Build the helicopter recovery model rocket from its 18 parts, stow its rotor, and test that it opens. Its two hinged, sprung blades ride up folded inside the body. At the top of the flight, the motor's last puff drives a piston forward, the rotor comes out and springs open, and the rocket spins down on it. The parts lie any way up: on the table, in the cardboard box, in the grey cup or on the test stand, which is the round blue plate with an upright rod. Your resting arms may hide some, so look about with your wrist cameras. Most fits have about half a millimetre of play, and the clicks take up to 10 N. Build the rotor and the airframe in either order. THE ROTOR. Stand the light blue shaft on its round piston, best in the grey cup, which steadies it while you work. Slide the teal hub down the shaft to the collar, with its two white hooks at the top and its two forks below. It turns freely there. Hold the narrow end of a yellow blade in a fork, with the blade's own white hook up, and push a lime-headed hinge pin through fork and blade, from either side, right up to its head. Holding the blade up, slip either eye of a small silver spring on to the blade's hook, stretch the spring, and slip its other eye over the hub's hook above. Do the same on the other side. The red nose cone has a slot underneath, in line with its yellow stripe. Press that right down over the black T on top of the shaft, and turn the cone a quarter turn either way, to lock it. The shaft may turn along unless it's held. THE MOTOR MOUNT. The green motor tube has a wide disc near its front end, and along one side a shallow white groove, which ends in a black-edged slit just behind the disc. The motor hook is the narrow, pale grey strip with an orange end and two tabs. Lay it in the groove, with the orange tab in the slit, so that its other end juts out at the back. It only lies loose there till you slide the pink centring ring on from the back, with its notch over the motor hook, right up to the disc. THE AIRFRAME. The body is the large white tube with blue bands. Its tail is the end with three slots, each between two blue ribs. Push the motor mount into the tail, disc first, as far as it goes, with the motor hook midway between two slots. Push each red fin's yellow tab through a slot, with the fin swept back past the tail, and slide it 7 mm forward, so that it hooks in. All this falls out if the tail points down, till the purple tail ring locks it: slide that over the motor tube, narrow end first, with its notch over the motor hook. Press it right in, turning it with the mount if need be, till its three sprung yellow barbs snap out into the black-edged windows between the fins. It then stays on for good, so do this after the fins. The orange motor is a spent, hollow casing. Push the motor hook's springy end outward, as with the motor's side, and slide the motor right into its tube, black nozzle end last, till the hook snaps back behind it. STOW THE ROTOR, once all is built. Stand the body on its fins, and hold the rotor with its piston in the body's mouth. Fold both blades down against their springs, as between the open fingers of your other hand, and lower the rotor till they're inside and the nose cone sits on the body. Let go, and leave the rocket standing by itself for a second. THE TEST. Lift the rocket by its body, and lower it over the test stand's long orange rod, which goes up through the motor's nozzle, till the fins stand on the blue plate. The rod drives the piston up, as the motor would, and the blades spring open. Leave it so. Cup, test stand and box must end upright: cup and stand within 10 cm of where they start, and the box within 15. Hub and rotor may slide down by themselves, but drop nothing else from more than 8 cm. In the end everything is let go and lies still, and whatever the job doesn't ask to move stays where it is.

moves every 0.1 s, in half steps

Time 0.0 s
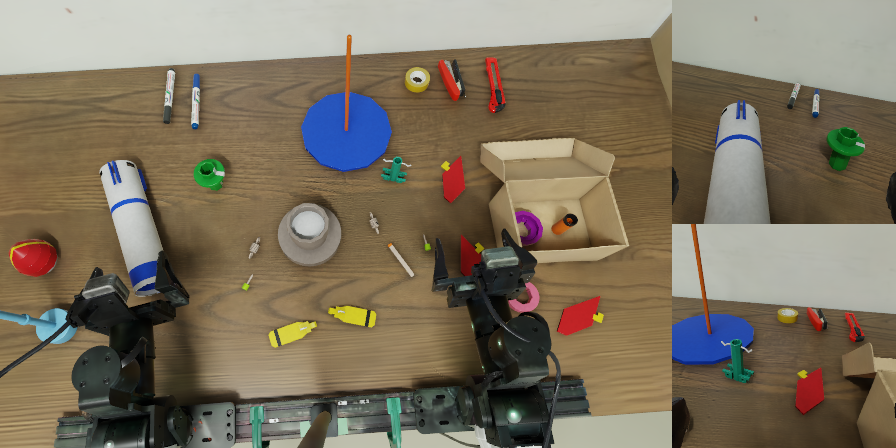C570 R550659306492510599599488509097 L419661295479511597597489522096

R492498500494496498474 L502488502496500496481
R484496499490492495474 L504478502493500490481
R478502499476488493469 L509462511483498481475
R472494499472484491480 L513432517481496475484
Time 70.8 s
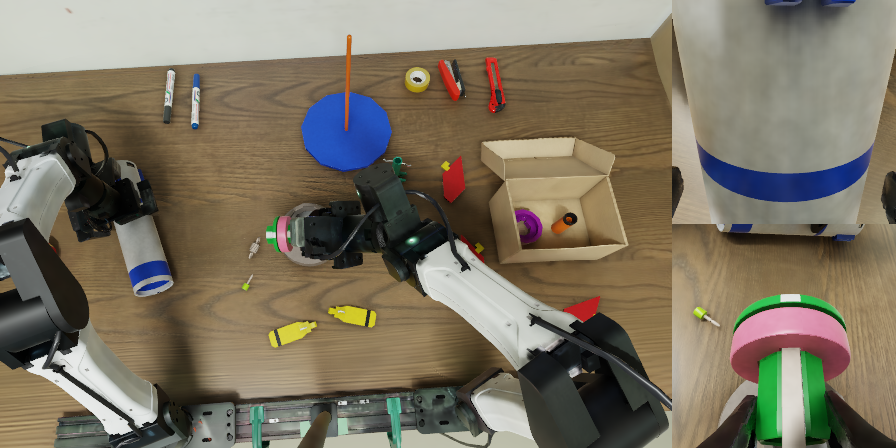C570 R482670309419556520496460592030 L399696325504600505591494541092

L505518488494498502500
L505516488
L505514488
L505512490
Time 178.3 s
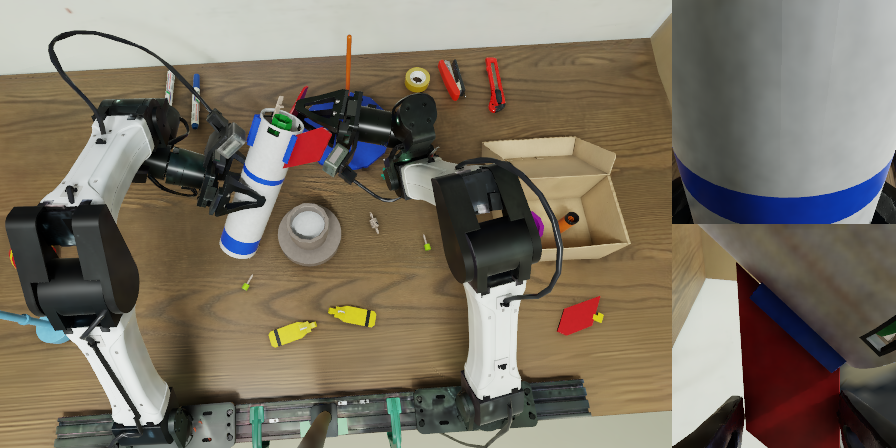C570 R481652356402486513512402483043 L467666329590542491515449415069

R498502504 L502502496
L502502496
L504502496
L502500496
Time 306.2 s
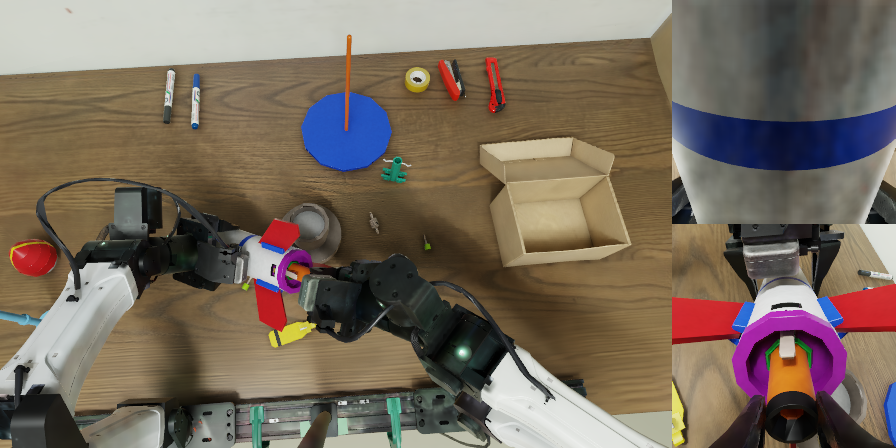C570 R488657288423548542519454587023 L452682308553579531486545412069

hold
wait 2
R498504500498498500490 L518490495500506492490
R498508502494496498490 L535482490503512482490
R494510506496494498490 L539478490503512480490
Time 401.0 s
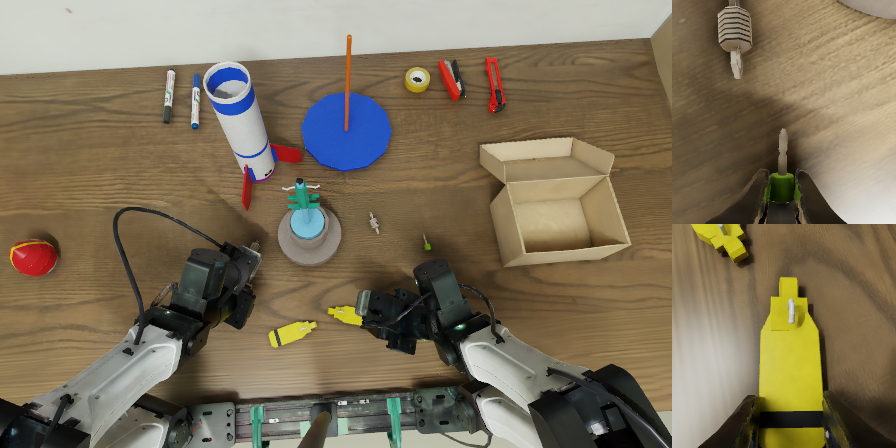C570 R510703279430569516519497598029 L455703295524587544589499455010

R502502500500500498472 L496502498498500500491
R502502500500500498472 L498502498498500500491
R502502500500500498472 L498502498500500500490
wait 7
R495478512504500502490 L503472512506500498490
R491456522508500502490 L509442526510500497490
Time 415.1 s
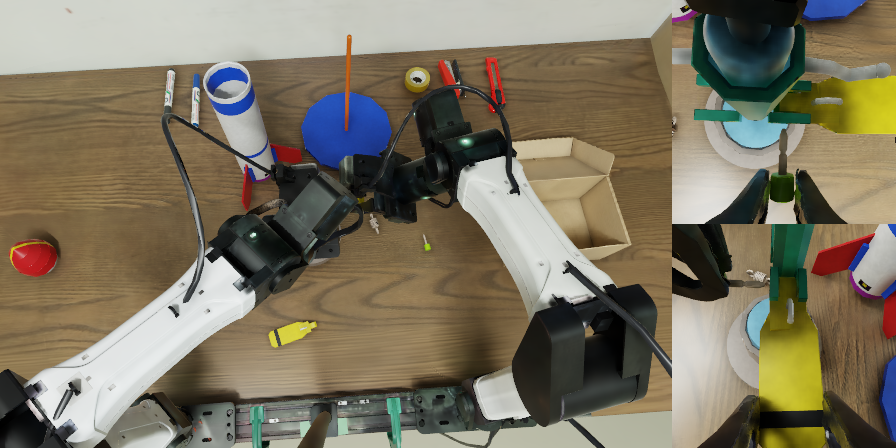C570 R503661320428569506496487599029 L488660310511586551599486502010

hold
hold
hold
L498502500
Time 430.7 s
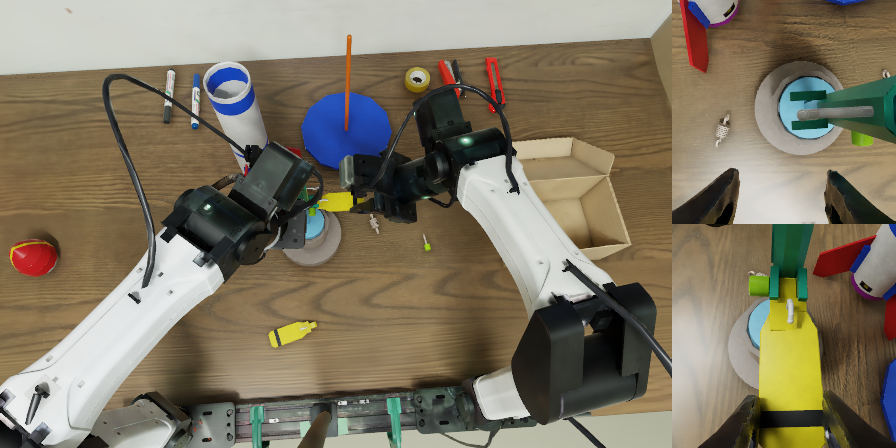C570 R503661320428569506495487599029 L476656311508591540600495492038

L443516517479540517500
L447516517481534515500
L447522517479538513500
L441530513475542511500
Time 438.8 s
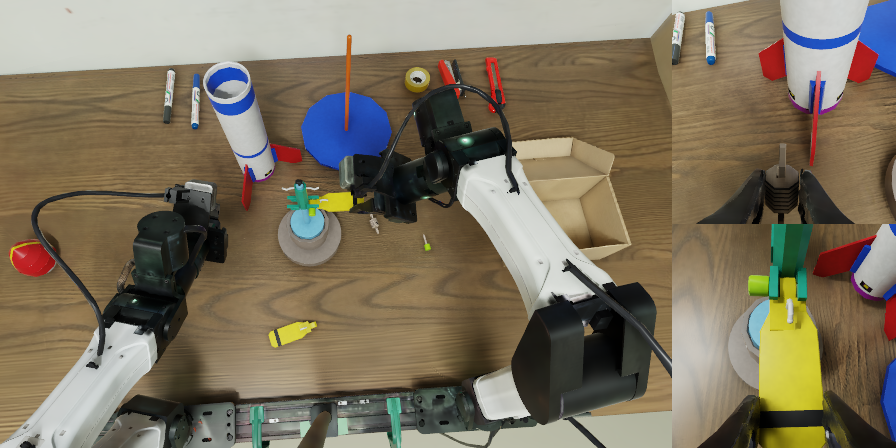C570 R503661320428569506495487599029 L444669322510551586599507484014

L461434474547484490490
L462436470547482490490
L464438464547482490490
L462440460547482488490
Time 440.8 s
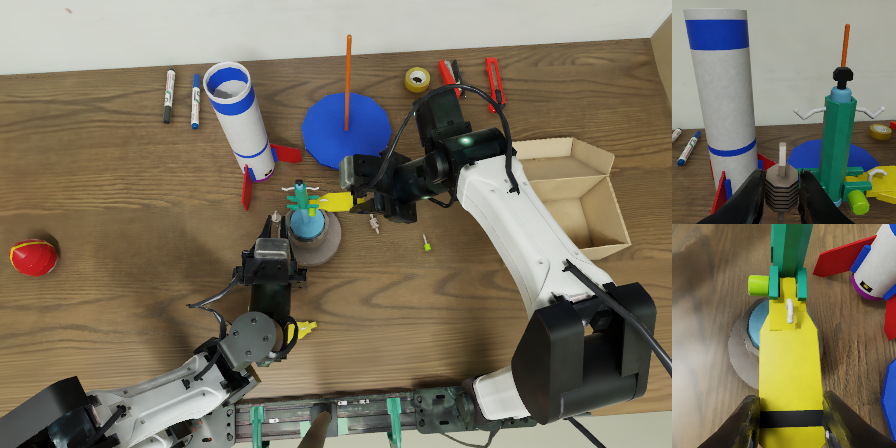C570 R503661320428569506495487599029 L477651309504497600600502496014

L576476500502490492490
L574474498503492490490
L574478502502492492490
L576480506502492492490
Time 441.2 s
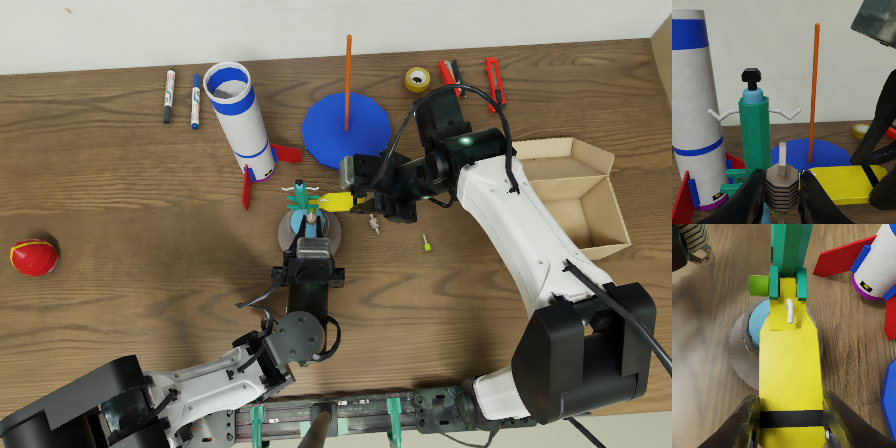C570 R503661320428569506495487599029 L490651309503497600600501497014

L574484508502492494490
L546484504502494494490
L519482519502494494490
L502480530502494492490
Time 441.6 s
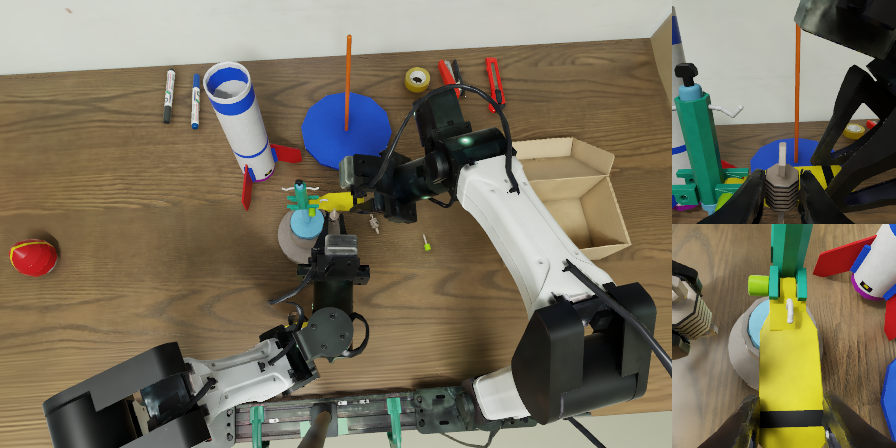C570 R503661320428569506495487599029 L497652311502497600600502498014

L504480536502496492490
L504482536500498492490
L508482530502502492490
L513480527503502488490
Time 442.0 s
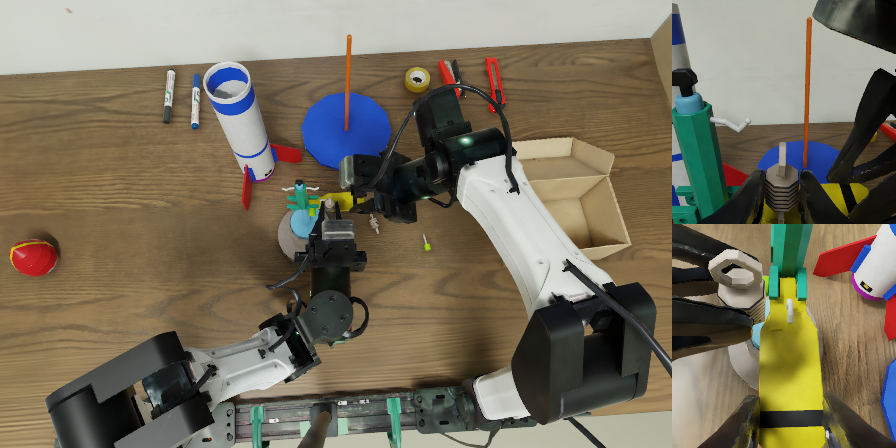C570 R503661320428569506495487599029 L495653316499498600600503501014

L513480525503502488490
L511482521503502490490
L509486518502502492490
L507492516500502494490
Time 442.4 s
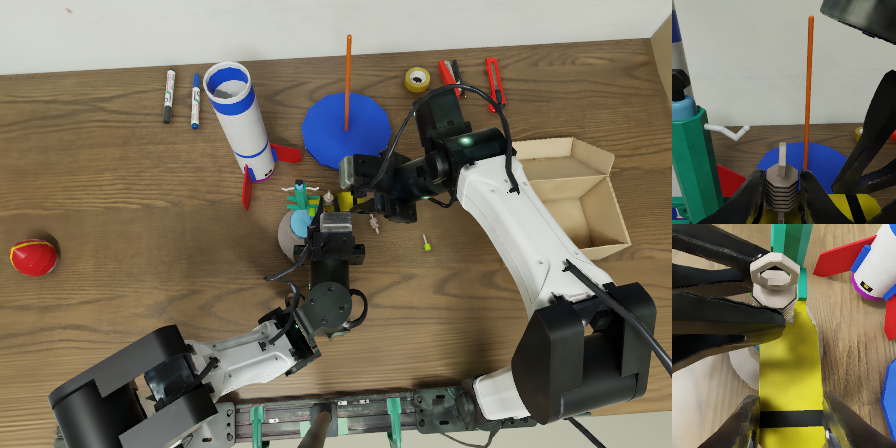C570 R503661320428569505495487599029 L495653318499498600600502501014

L509488513502502492490
L510484509502502492490
L512484507502502492490
L510484507502502492490
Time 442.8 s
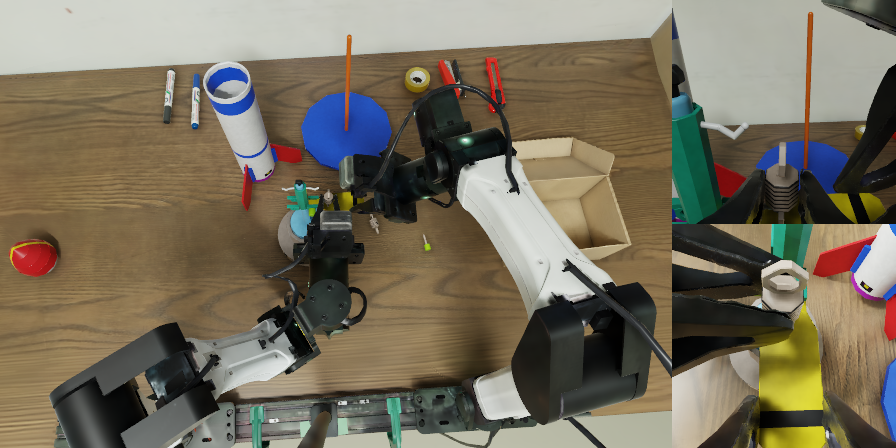C570 R503661320428569505495487599029 L495654319500499600600503500014

L510484507502502492490
L510484507502500492490
L508484506502500492490
L506488504
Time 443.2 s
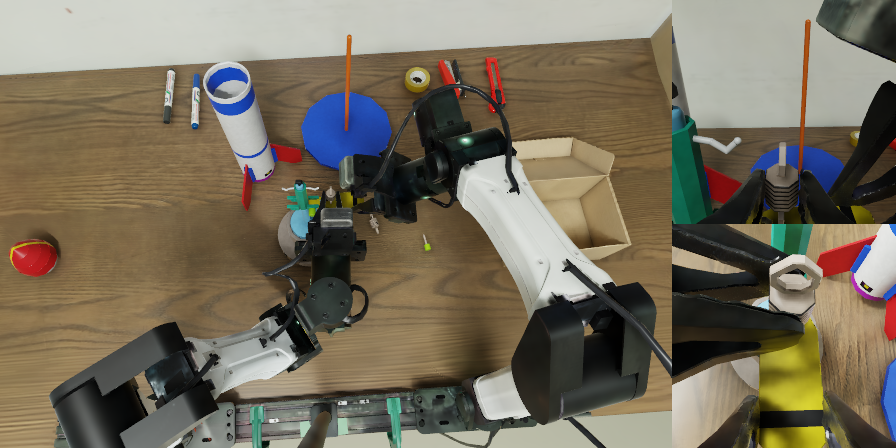C570 R503661320428569505495487599029 L496652319501498600600500499014

L502496502
hold
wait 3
L504502492500498500490
L509506486498496500490
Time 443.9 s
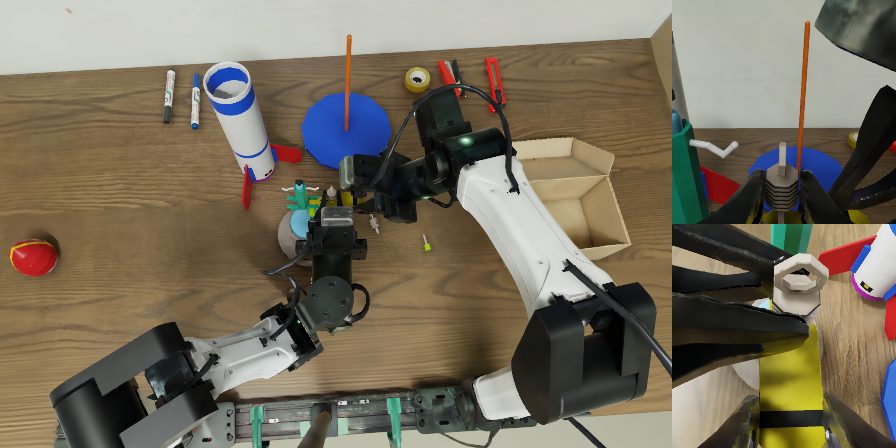C570 R503661320428569505495487599029 L496652320500498600600499500014

L507514490498492500490
L502518494496488500490
L498516494498488502490
L494508498500492500490
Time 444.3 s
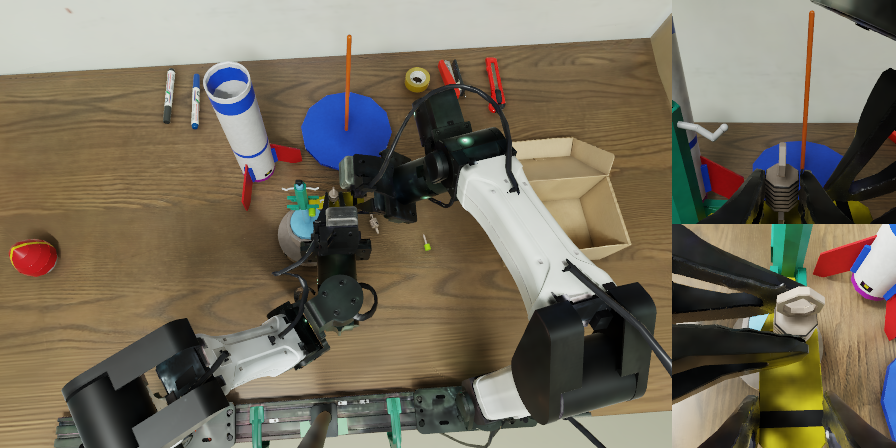C570 R503661320428569505495487599029 L497654320497500600600500503014

L490506501
L488504505
L490504503
L490504501
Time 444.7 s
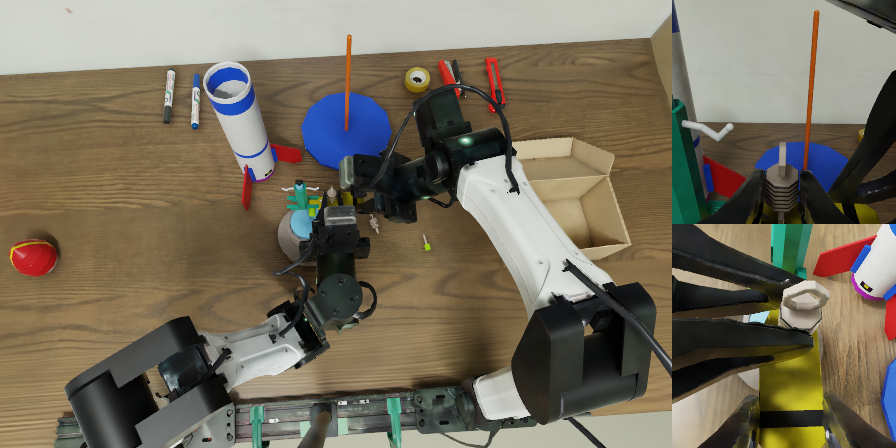C570 R503661320428569505495487599029 L496654321496499600600499504014

L494506500
L496506498
L496506498
L496504498
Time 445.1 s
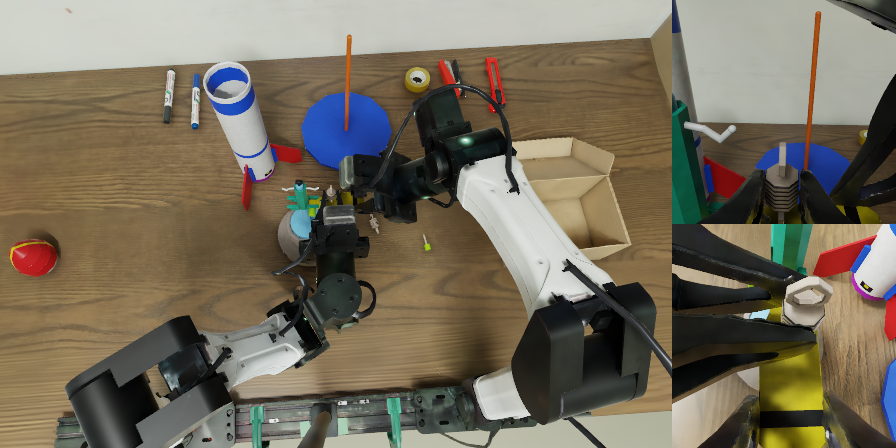C570 R503661320428569505495487599029 L496654321495499600600499505014

L496506498
L496506498
L496506498
L496506498
L496506498
L496506498
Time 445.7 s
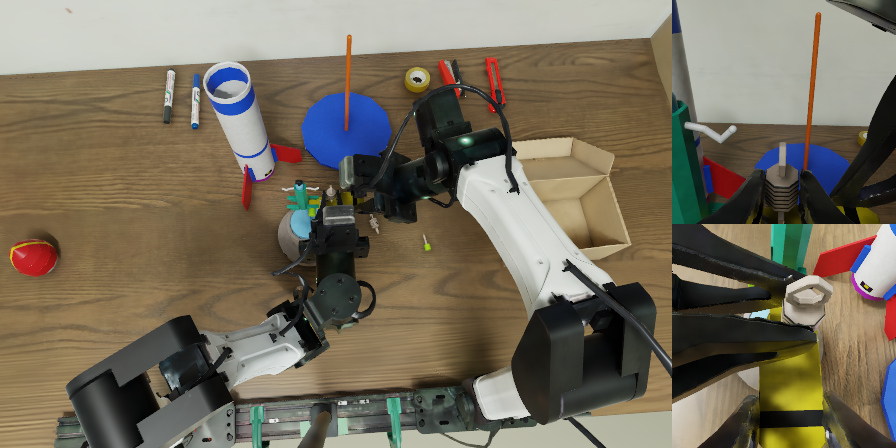C570 R503661320428569505495487599029 L496654321495499600600498505014

L496506498
L498504498
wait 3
L496492498
L494484498500500498490
L490480497502500496490
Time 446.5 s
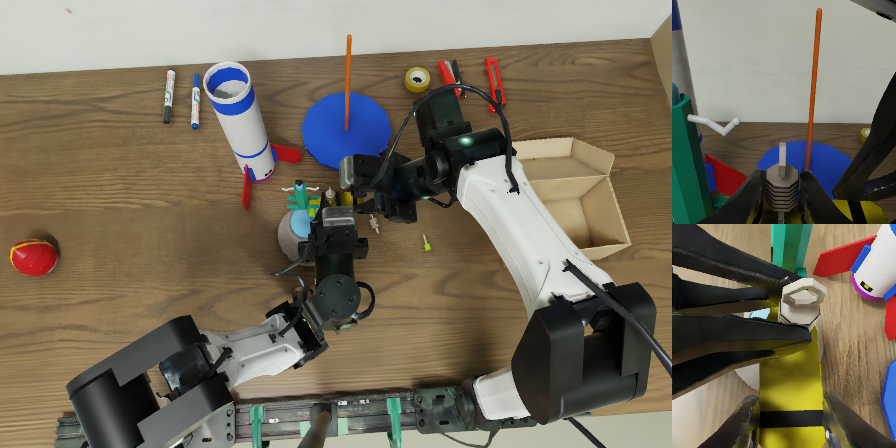C570 R503661320428569505495487599029 L495655320495499600600500505014

L484476495502500494490
L486478497502500494490
L484482499
L486488499500500496490
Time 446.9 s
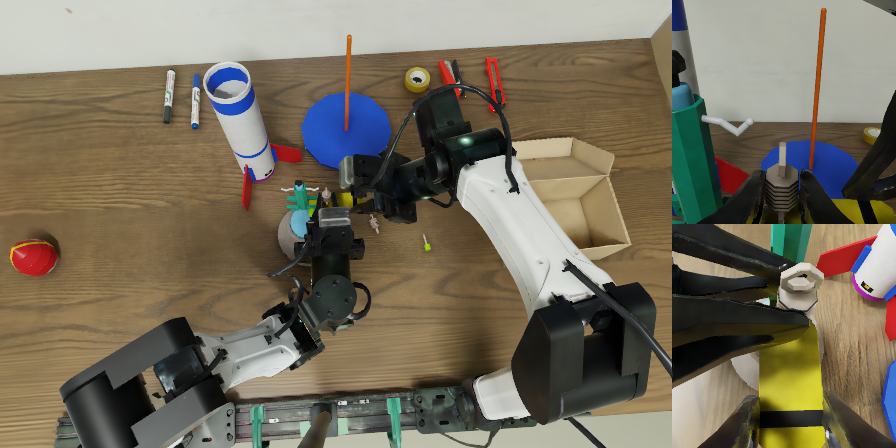C570 R503661320428569505495487599029 L494655320495499600600500505014

L488488499
L490492499500500498490
L492496500
L492496500
L492496500
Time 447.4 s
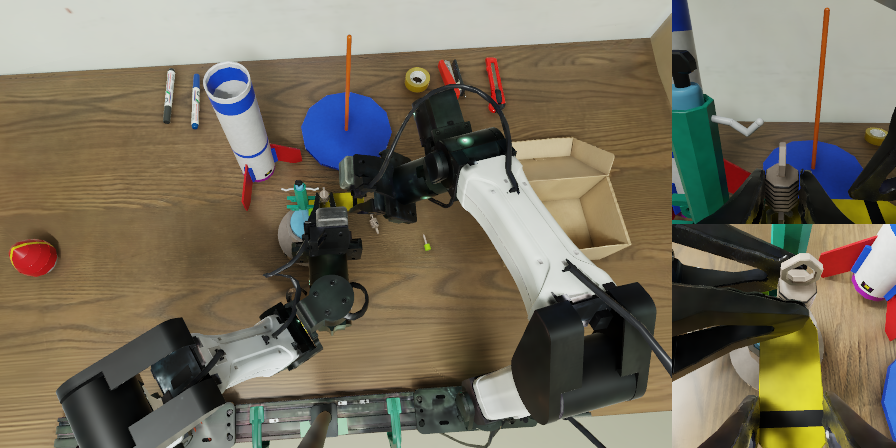C570 R503661320428569505495487599029 L493655320495499600600500505014

L492496500
L492496500
L494496500
L498496500
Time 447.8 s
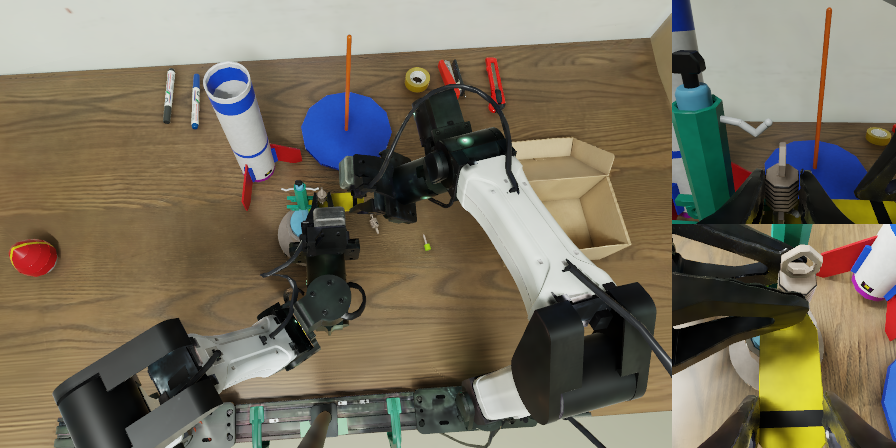C570 R503661320428569505495487599029 L492655320495499600600500505014

L500496500
L500496500
L500496500
L500496500
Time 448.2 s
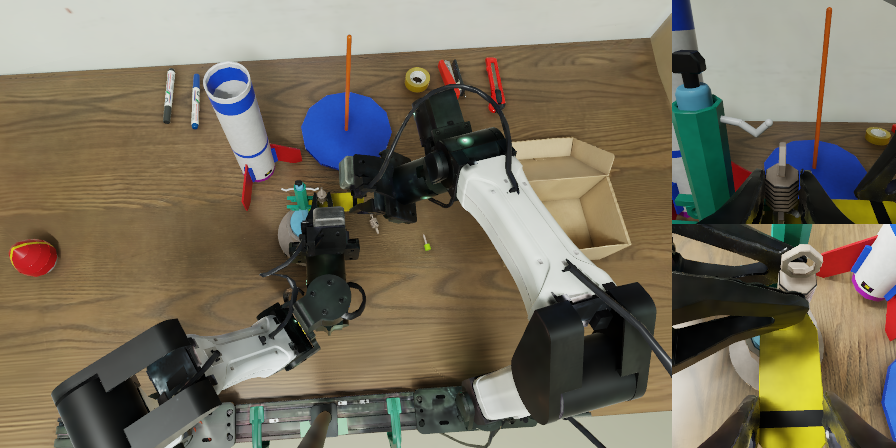C570 R503661320427569505495487599029 L492655320495500600600500505014

L500496500
L500496500
L500496500
L500496500
L500496500
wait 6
L500496500500500502490
L500494500502502504490
L502490498502504504490
L502486496504506504490
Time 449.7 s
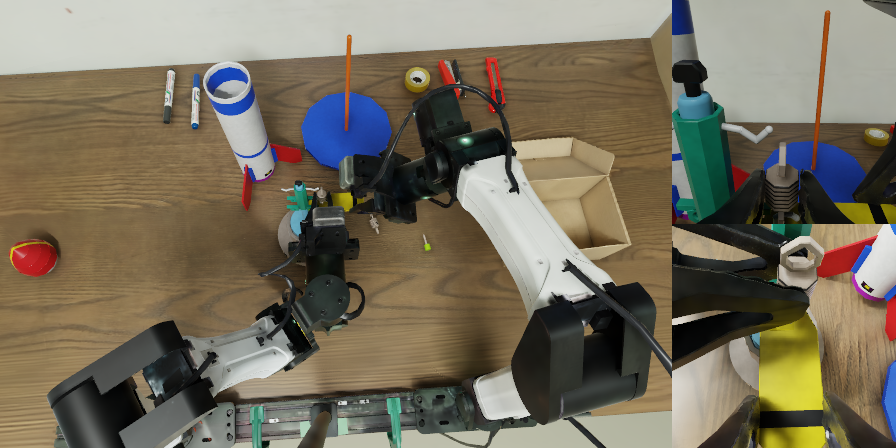C570 R503661320427569505495487599029 L492654320496499600600500504014

L504480498504506498490
L510474499504506492490
L510474499503504490490
L508476496503502488490
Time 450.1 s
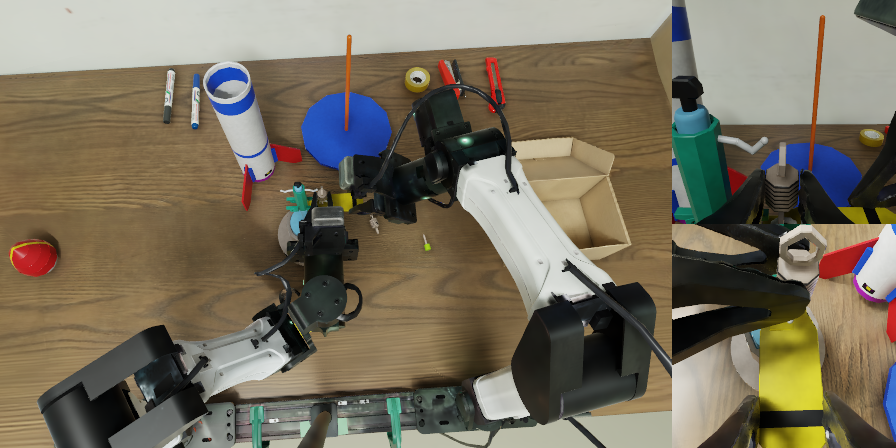C570 R503660320427568505495488599029 L492652320498499600600499502014

L506480496503502488490
L504482498503502490490
L506484498502502492490
L506486498502502494490
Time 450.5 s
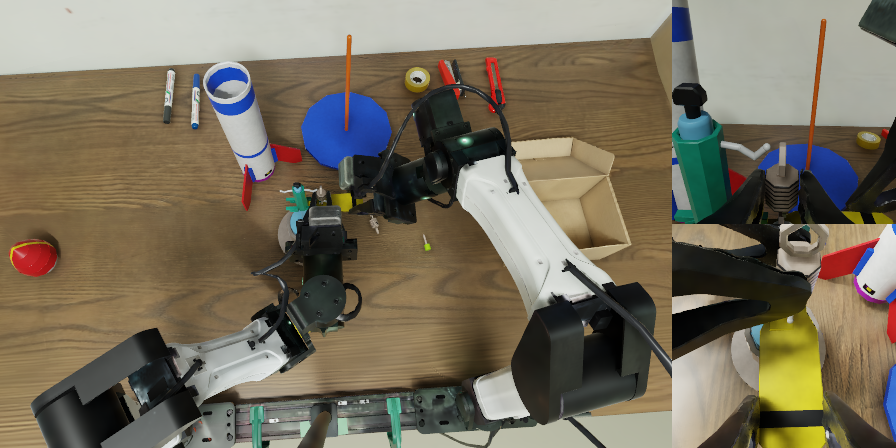C570 R503660320427568505495488599029 L492652319498499600600497502014

L506488498
L506488498
L506488498
L506488498
L506490500
L504492500
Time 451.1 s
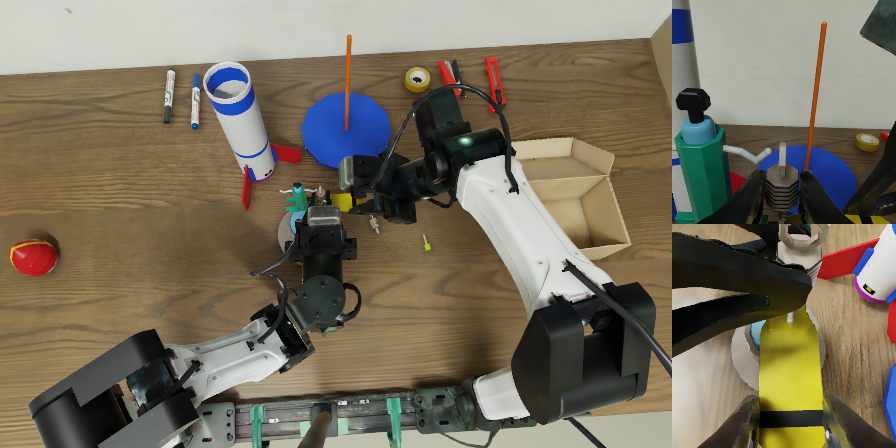C570 R503660320427568505495488599029 L492651319498499600600496502014

L504492500
L504494500
L504494502
L502494502
L502494502
L504494502
L504496502
L502496500
L502498500
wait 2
L496502500500498498490
L490504499500494496490
L486516499498494496490
L484524499498494498490
L482532499496494498490
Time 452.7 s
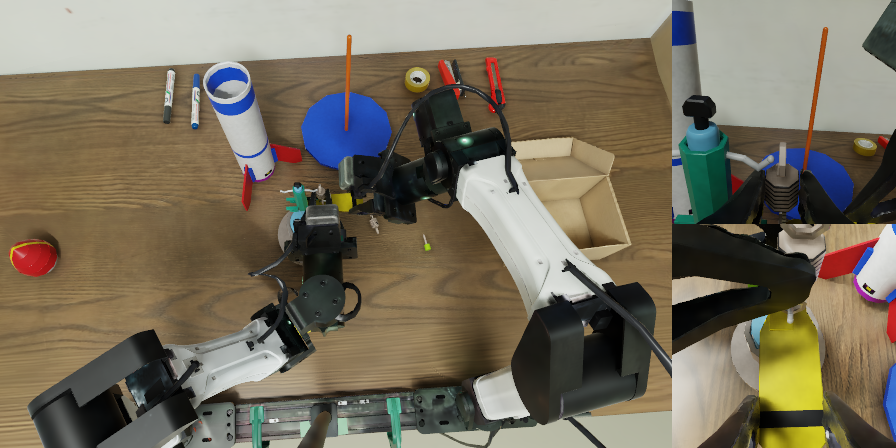C570 R503660320427568505495488599029 L492650319498498600600493502014

L484534499496496502490
L486532497496496498490
L484528497498496496490
L484526497498496492490
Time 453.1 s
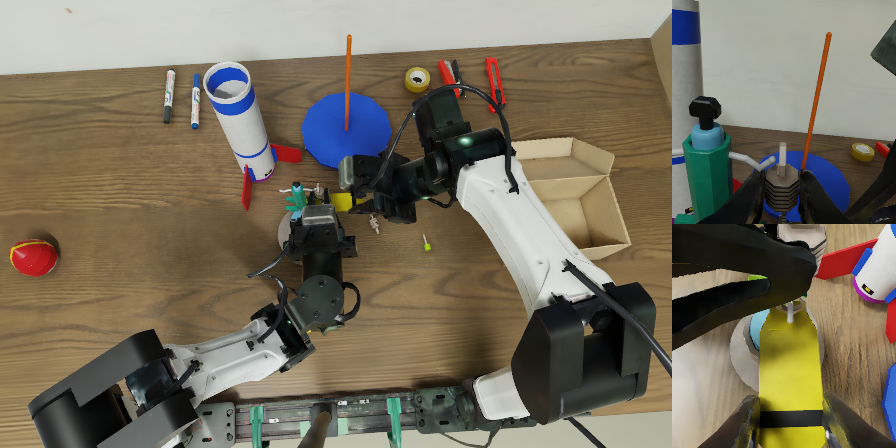C570 R503660320427568505495487599029 L492650319497498600599488503014

L484526499499496490490
L490526499499498488490
L494526500499502488490
L496522498499502490490
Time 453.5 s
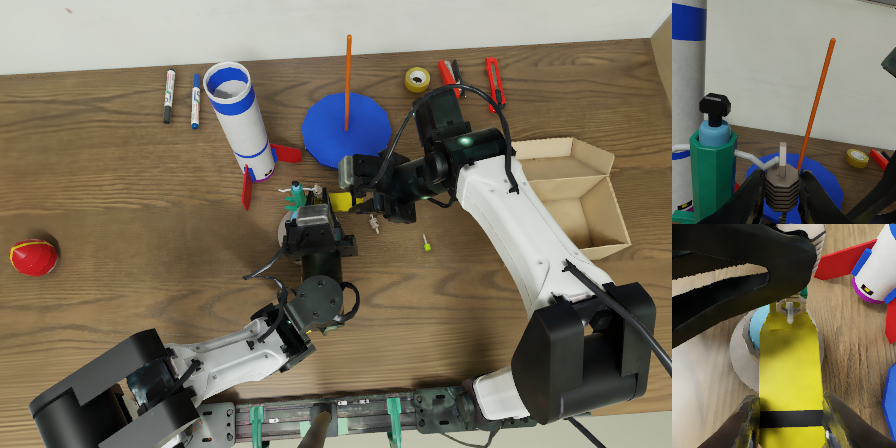C570 R503660320427568505495487599029 L491649320496497600598482504014

L498518498501504490490
L498518498500502494490
L500520498
L500520498
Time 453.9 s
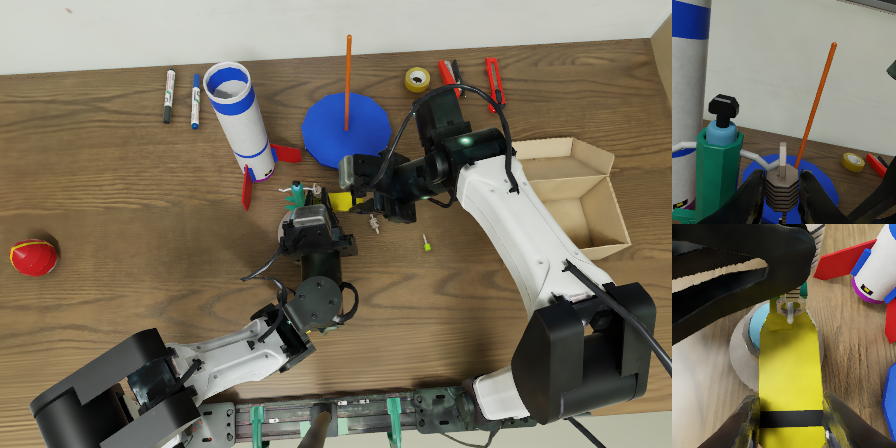C570 R503660320427568505495487599029 L491649319496496600598478504014

L500520498
L500520498
L500520498
L500520498
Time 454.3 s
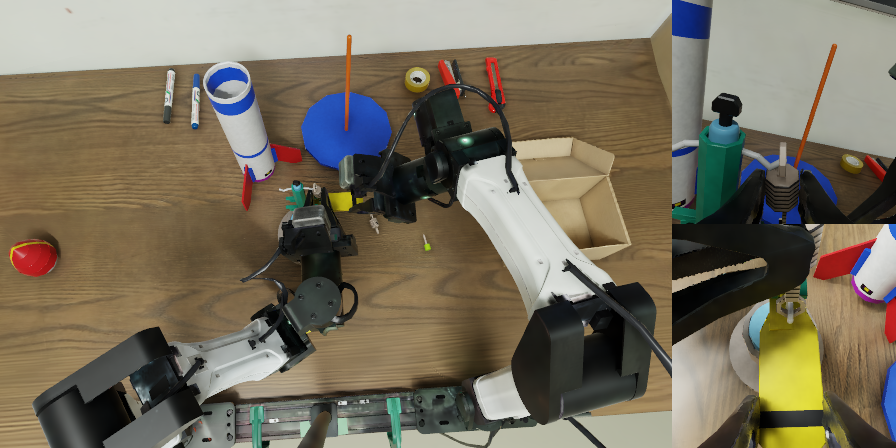C570 R503660320427568505495487599029 L491649319495496600597477503014

L500520498
L500518498496504504490
L500514498496502504490
L498512500
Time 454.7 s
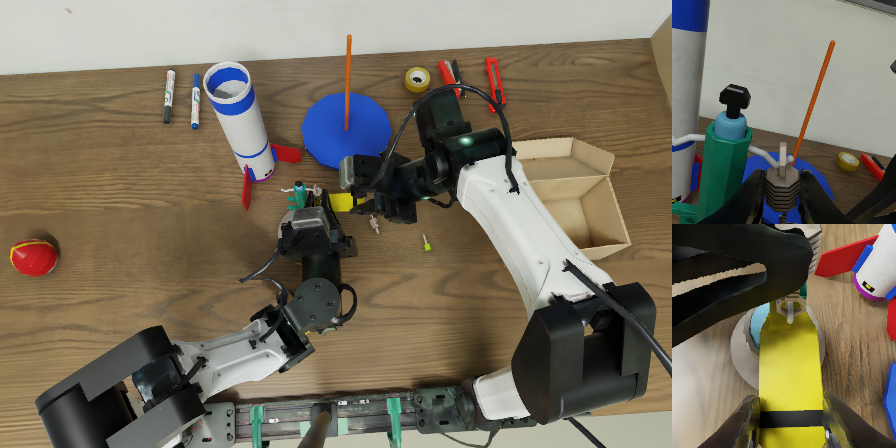C570 R503661320428569505495488599029 L491650319497496600597476502014

L498510500
L498508500
L498506500
L498504500
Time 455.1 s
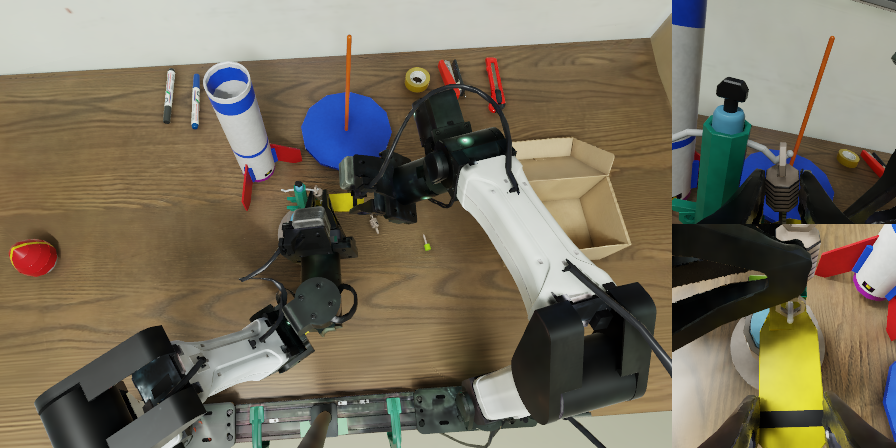C570 R503661320428569505495488599029 L491651319498497600597477502014

L496502500
hold
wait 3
L498500500500498502514
L498500500500498502505
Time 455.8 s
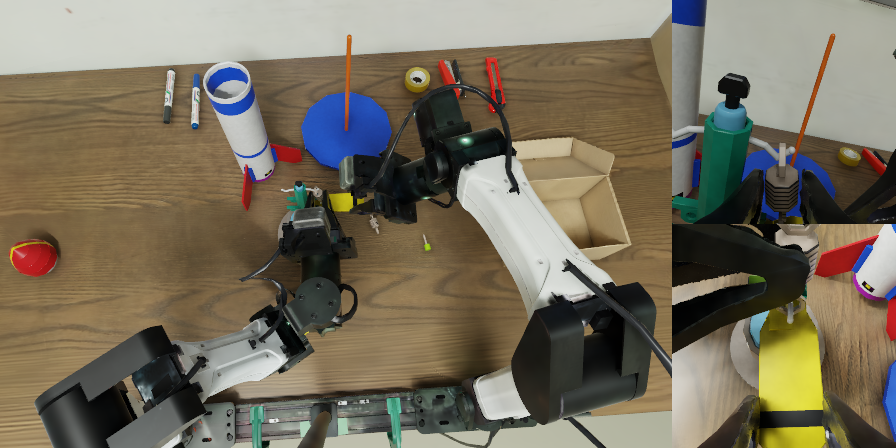C570 R503661320428569505495487599029 L491651319498497600597477502019

hold
hold
hold
hold
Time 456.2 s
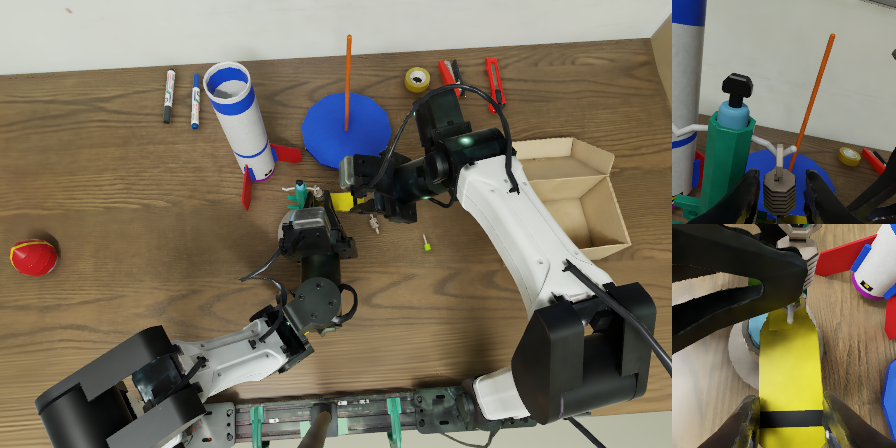C570 R503661320428569505495487599029 L491651319498497600597477502019

hold
L501488486502500498500
L503478474504500494500
L502482462
L500484456502500496500
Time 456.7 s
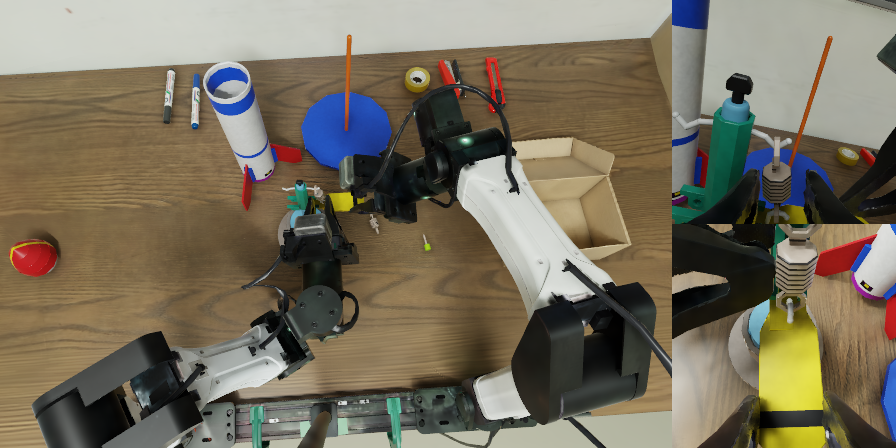C570 R503661320428569505495487599029 L492651316498497600597477502019

L496490458
L494492464
L493494472
L495496478
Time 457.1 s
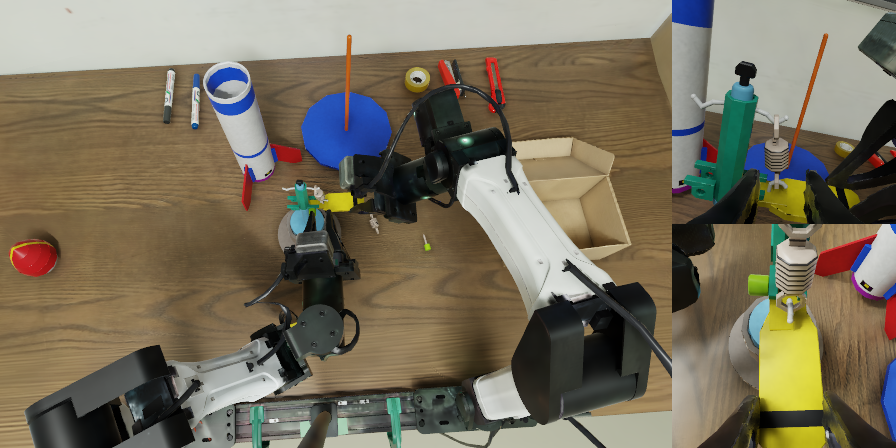C570 R503661320428569505495487599029 L492651311498497600598478502019

L495498482500498496500
L495500482
L495502482500500498500
L497504482
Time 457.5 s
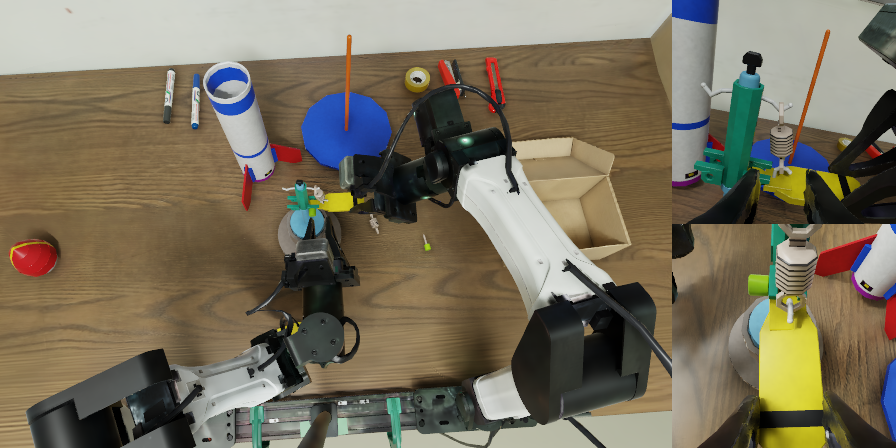C570 R503661320428569505495487599029 L492652308497497600598479502019

L497498488
L498496492
L498496496
L498494496
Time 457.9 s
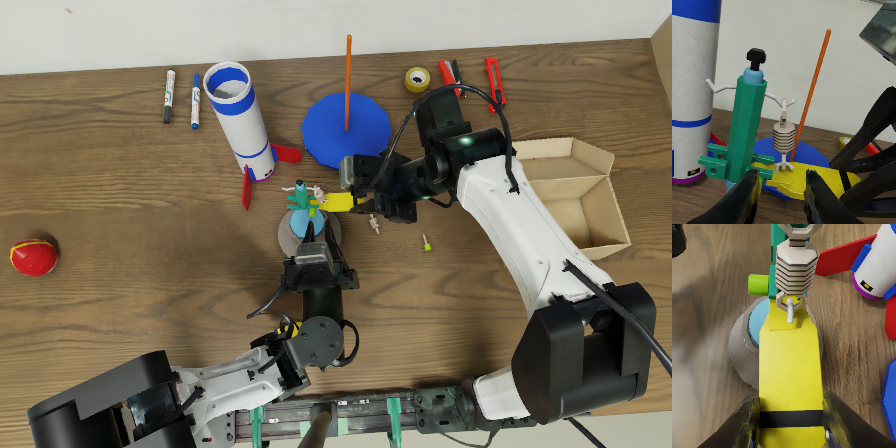C570 R503661320428569505495487599029 L492652308497497600598479503019

L498496494
L498496494
L500494496
L500494498
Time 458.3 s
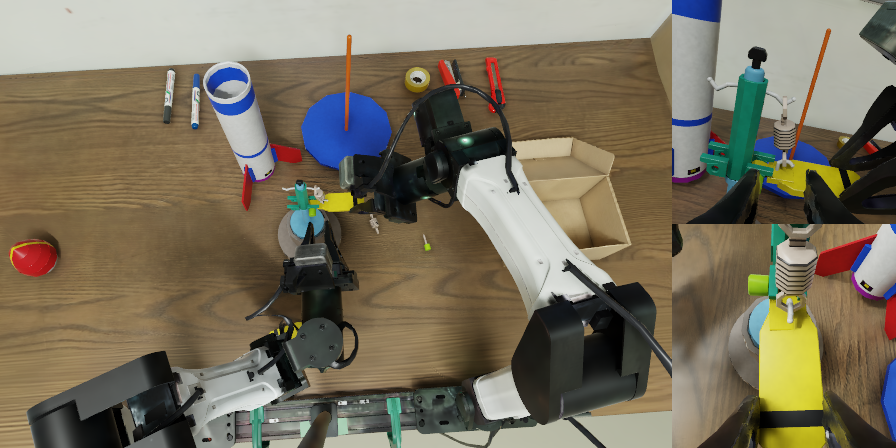C570 R503661320428569505495487599029 L492652307497497600598478502019

L500494498
L500496500
hold
hold
hold
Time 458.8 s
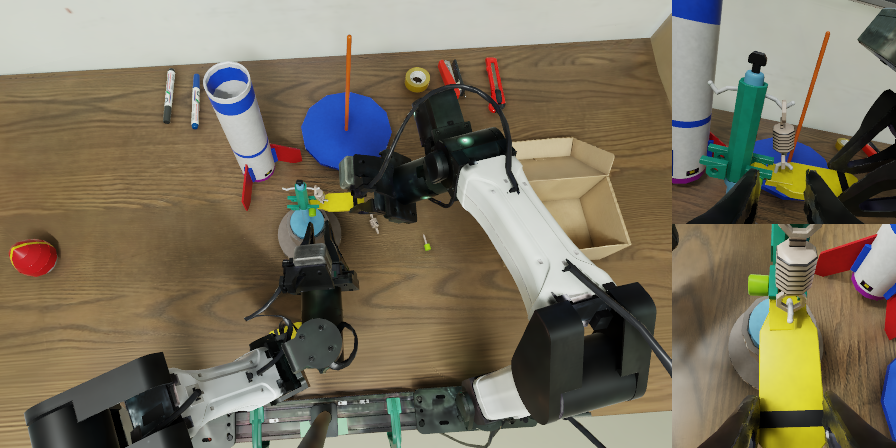C570 R503661320428569505495487599029 L492652307497497600597478502019

R500498500500500500515
R500498500500500500515
R500498500500500500510
hold
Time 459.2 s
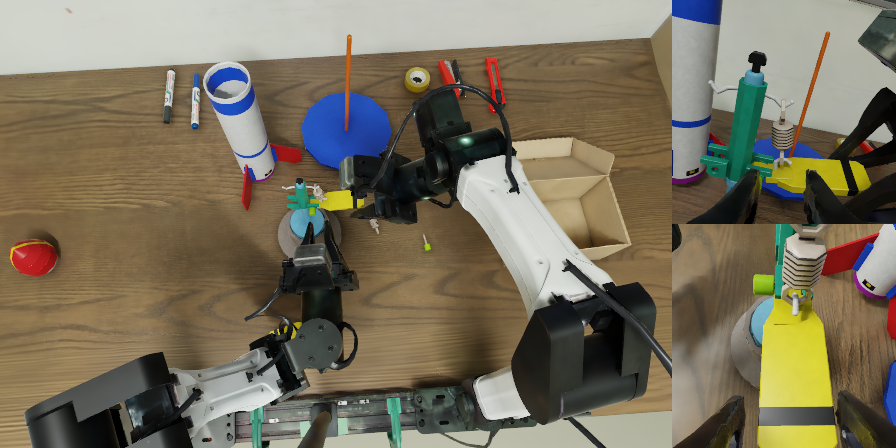C570 R503661320428569505495488599042 L492652307497497600597478502019

hold
hold
R507480510506500504500
R515464519510500507500
R531448520510500507500
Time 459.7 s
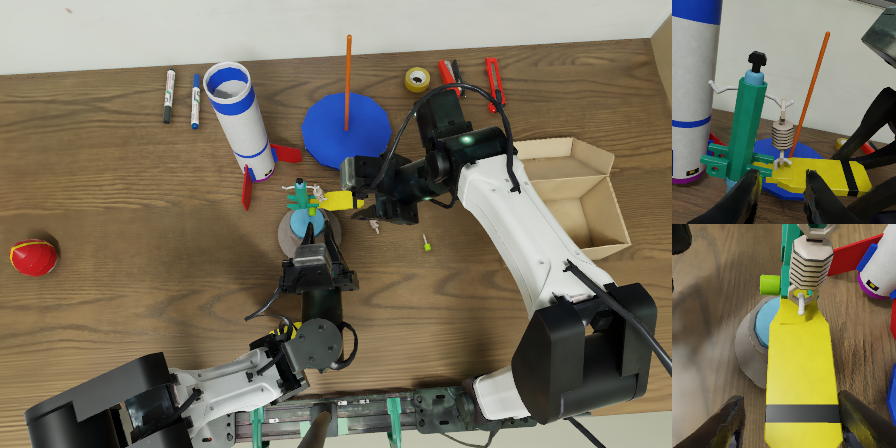C570 R504660319428569504495489599042 L492652307497497600597478502019

R545438520512502505500
R539452514510500503500
R526468507508498500500
R516476501506498500500
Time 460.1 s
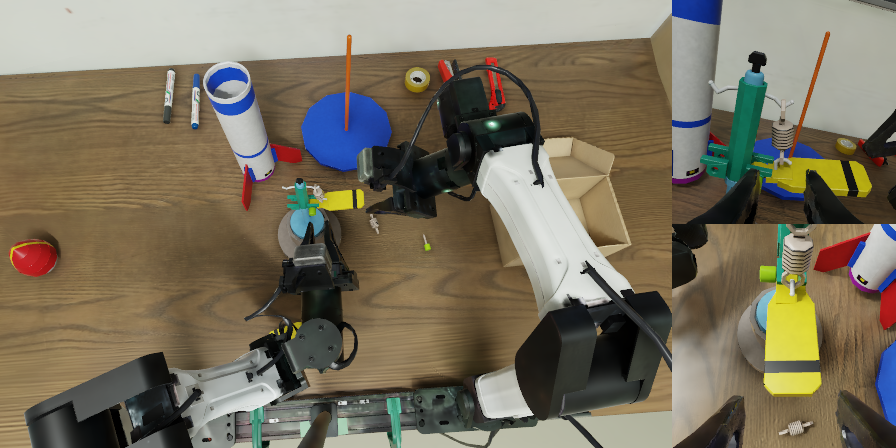C570 R509655319428569504495489599042 L492652307497497600597478502019

R514480501504500500500
R512482507
R509480511508502502500
R507480512508502502500
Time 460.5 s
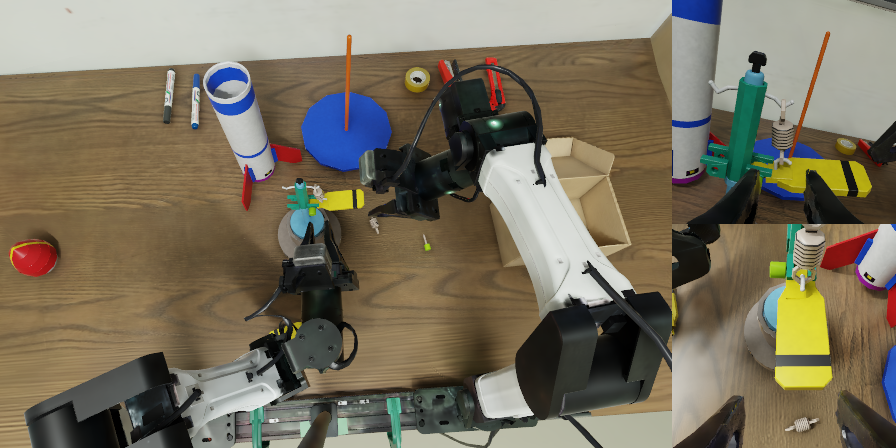C570 R510655318428570502494490599042 L492652307497497600597477502019

R507480512508502502500
R505480512508502502500
R505480512508502502500
R504484508
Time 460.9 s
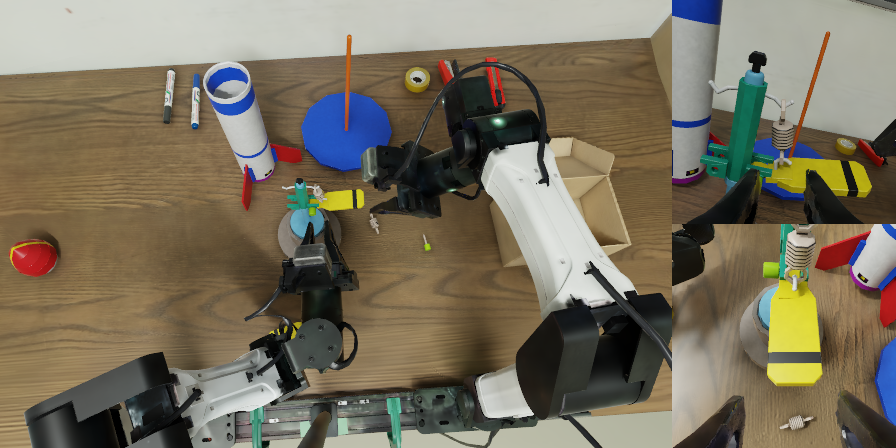C570 R511654319428569504494489599042 L492652307497497600597477502019

R502488504
R502490500
R500492500
R500494500
R500494498
